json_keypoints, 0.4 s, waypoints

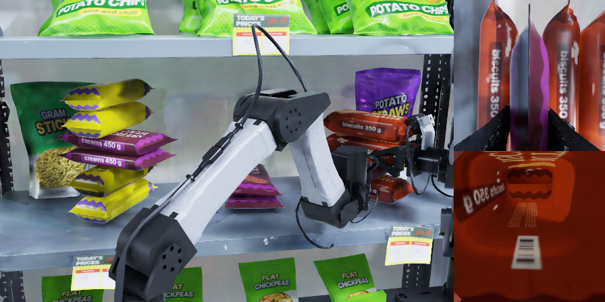R 460 -324 116, 80 60 -1, 60 -80 -2, 94. L 432 -246 76, 88 -47 -1, 1 0 100, 34. Camera -570 212 396, 96 -16 -24, -16 -99 0
{"right": {"points": [363.9, -396.2, 117.8, 425.6, -278.5, 117.4, 494.1, -369.6, 114.9]}, "left": {"points": [326.1, -189.6, 77.3, 432.2, -246.1, 103.6, 431.9, -245.9, 49.3]}}

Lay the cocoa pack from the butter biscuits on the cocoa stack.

{"right": {"points": [363.9, -396.1, 117.2, 437.7, -294.5, 116.7, 482.0, -353.6, 115.8]}, "left": {"points": [325.9, -189.5, 77.2, 431.9, -245.9, 86.3, 431.8, -245.8, 66.3]}}
